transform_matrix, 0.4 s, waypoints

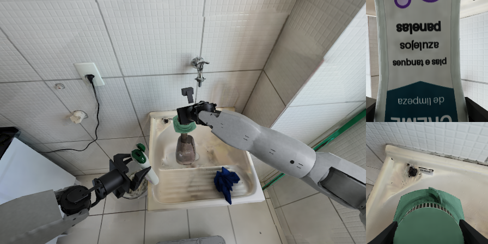R 628 0 216, 63 25 -73, 27 -96 -8, 55. L 407 177 231, 63 -69 -37, 74 67 1, 72. Base. Head -5 55. Camera 166 55 784, 59 -6 -81, -9 -100 1
right matrix: 0.724 0.275 0.633 0.628 0.148 -0.958 0.247 0.000 0.674 -0.085 -0.734 0.216; gripper: 0.055
left matrix: -0.241 0.740 0.628 0.407 0.275 0.673 -0.687 0.177 -0.931 0.007 -0.366 0.231; gripper: 0.072
base: 0.000 0.000 0.000
head: -0.085 0.953

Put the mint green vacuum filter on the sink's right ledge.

right matrix: 0.747 0.207 0.632 0.623 0.122 -0.977 0.176 -0.068 0.653 -0.054 -0.755 0.205; gripper: 0.049
left matrix: -0.241 0.739 0.629 0.407 0.274 0.673 -0.687 0.177 -0.931 0.007 -0.365 0.231; gripper: 0.032
